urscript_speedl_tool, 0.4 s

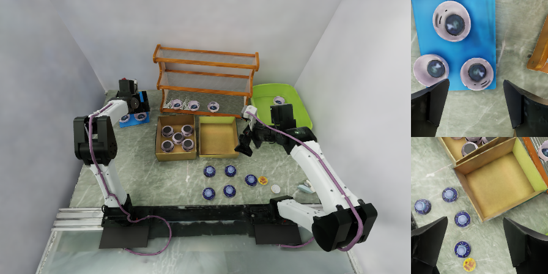R 158 640 388, -73 58 37, 46 0 89, 87. L -340 769 643, -16 72 68, 98 1 22, 87. Camera 854, 2 85 53, 100 -2 0

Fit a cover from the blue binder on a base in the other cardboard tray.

speedl(in_tool([0.000, 0.000, 0.000, 0.00, 0.00, 0.00]), a=5) # right
rq_move(0) # right
speedl(in_tool([-0.031, -0.003, 0.055, 0.00, 0.20, -0.01]), a=5) # left
rq_move(1) # left
